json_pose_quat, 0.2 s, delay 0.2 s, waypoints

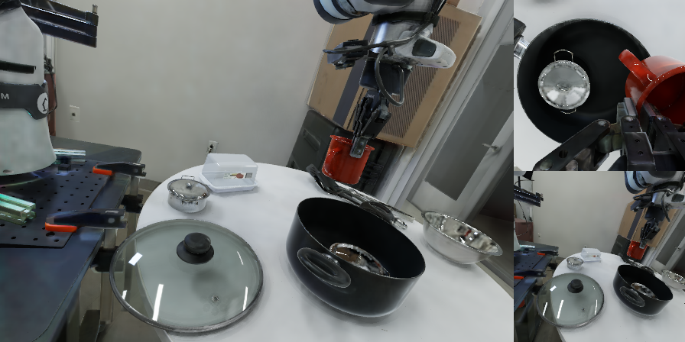R 607 -85 244, 2 -3 -100, 32 95 -2, 5. Camera 274 -510 335, 31 88 -35, 94 -22 27
{"arm": {"position": [0.607, -0.085, 0.244], "rotation": [0.012, 0.164, 0.986, -0.013], "gripper": 0.005}}

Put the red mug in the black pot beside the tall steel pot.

{"arm": {"position": [0.609, -0.121, 0.219], "rotation": [-0.003, 0.390, 0.921, 0.001], "gripper": 0.000}}
